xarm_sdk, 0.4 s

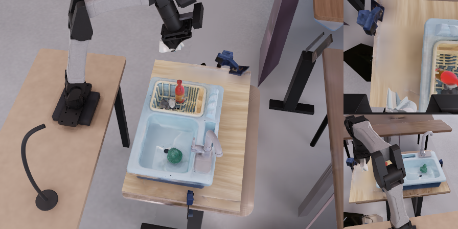R 338 168 166, 35 6 -94, 6 -100 -4, 23. Camera 515 -785 1109, -11 57 -81, 98 18 0
arm.set_servo_cartesian([337.9, 167.6, 165.9, -177.3, -20.6, 2.7])
arm.set_gripper_position(270)

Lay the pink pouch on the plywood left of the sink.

arm.set_servo_cartesian([330.7, 201.2, 100.1, -178.6, -14.7, 3.7])
arm.set_gripper_position(228)
